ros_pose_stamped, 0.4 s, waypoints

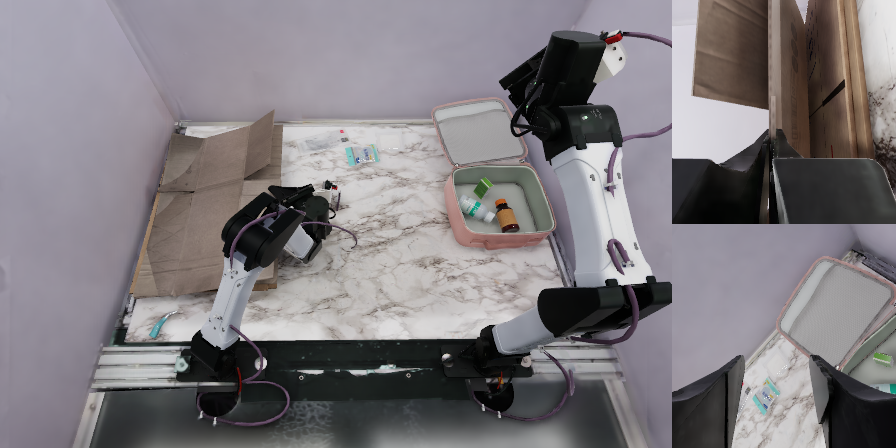R 445 -328 406, 86 -40 -32, -51 -68 -53, 53. L 445 207 71, 84 55 -2, -4 2 -100, 4. Camera -114 44 854, 49 -1 -87, -1 -100 0
right_pose: {position: {x: 0.4449, y: -0.3277, z: 0.4064}, orientation: {x: -0.708, y: 0.397, z: -0.582, w: 0.046}}
right_gripper: {position: 0.0527}
left_pose: {position: {x: 0.4447, y: 0.2072, z: 0.0708}, orientation: {x: -0.623, y: 0.353, z: -0.319, w: 0.621}}
left_gripper: {position: 0.0040}

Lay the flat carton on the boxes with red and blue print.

right_pose: {position: {x: 0.4449, y: -0.3277, z: 0.4065}, orientation: {x: -0.708, y: 0.397, z: -0.581, w: 0.046}}
right_gripper: {position: 0.0531}
left_pose: {position: {x: 0.4456, y: 0.1982, z: 0.0551}, orientation: {x: -0.623, y: 0.359, z: -0.346, w: 0.603}}
left_gripper: {position: 0.0000}
